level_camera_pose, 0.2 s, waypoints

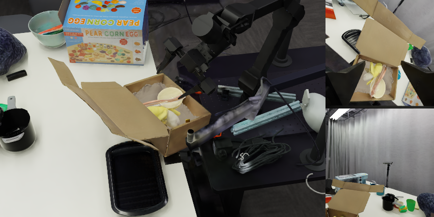R 22 794 879, -73 63 -27, -64 -49 59, 86. Camera 1032, 0 71 70, 100 0 0
R505699470427563473436451559086

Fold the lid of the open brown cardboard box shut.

R510704462429563470430440539086
